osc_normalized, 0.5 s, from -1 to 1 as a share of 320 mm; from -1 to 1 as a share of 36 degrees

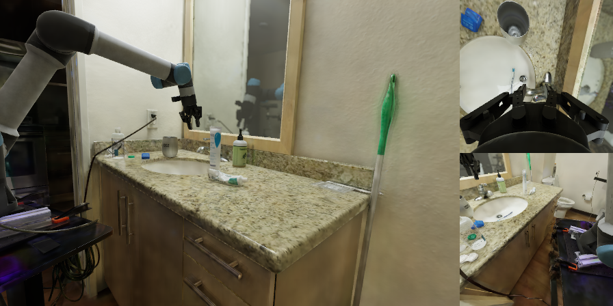R 744 -206 185, 28 -8 -96, 91 -29 29, 43. Camera -273 -846 222, 91 39 -15, 40 -92 4

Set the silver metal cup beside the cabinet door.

[0.104, 0.345, -0.095, 0.039, 0.254, 0.184, -0.02]
